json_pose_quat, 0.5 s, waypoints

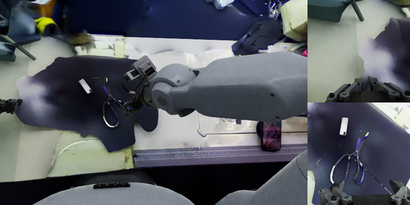R 357 -65 136, 23 21 -95, 66 -75 0, 90. L 380 310 53, 46 -17 -87, -2 -98 18, 13. Camera 125 -7 846, 30 -16 -94, -5 -99 16
{"right": {"position": [0.357, -0.065, 0.136], "rotation": [0.058, -0.924, -0.348, -0.147], "gripper": 0.090}, "left": {"position": [0.380, 0.310, 0.053], "rotation": [0.091, 0.968, 0.009, 0.236], "gripper": 0.013}}

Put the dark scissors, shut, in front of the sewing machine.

{"right": {"position": [0.340, -0.001, 0.106], "rotation": [0.032, -0.962, -0.245, -0.120]}, "left": {"position": [0.364, 0.300, 0.077], "rotation": [0.087, 0.972, 0.008, 0.220], "gripper": 0.043}}
